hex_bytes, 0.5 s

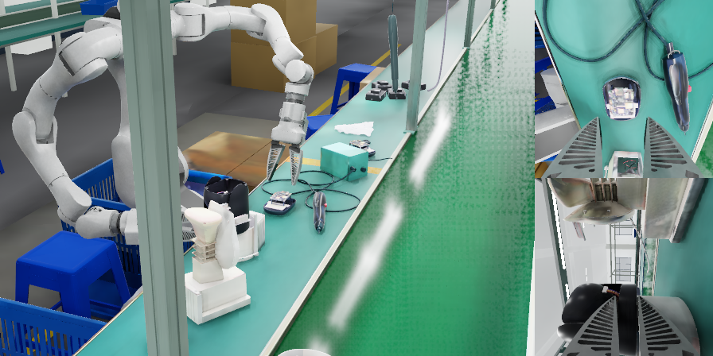R -158 782 1583, 97 -8 -22, 7 100 -5, 32. L 45 787 1926, -17 93 -34, 89 0 -45, 74. Camera 888, 0 38 93, 100 0 0

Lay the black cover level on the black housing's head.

800800800800800800FFF8B47FD8217F68297F961D
